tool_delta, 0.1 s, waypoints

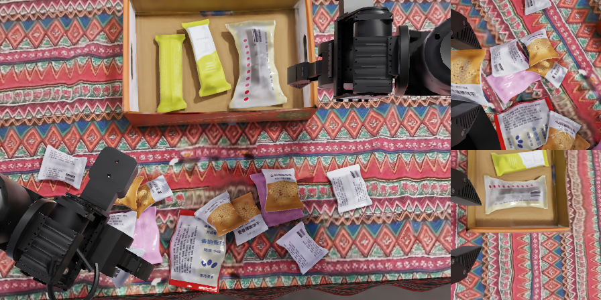R 145 877 342, -11 97 24, 99 11 3, 59. L -163 914 82, 0 100 -1, 89 -1 -46, 73. Camera 1016, 0 97 26, 100 0 0

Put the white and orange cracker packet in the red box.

R500501500500500500502 L543491498501503491494
